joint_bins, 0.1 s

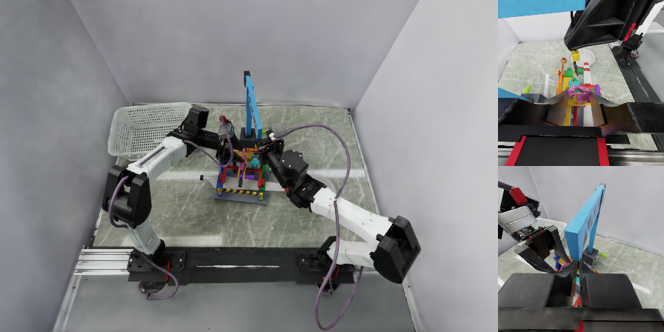R joints 45 70 48 21 19 1, 330 -49 297, 89 45 -1, 45 -89 -1, 3. L joints -23 101 78 -17 70 38, 328 4 220, -13 -97 -21, -99 13 1, 45. Camera -150 -2 952, 50 -2 -86, 0 -100 2

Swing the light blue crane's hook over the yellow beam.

130 131 130 129 129 128 0 128 128 128 128 128 128 0
